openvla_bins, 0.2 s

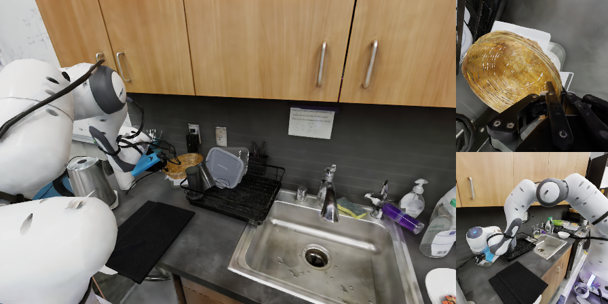R -315 89 1105, 44 53 73, -84 52 13, 9. Camera 808, -6 -89 -46

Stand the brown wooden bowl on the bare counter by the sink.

128 127 126 128 130 129 0
